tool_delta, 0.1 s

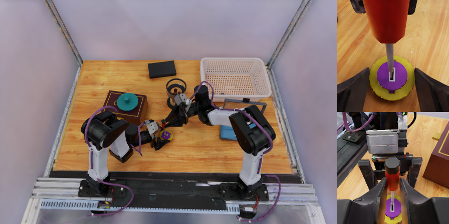R -22 829 428, -93 4 -36, -36 2 93, 18. L -27 943 423, 91 19 37, 38 -1 -92, 65. Camera 976, -1 86 50, 100 2 0

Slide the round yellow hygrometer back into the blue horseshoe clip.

R495497496499499501482 L490502498500496497459
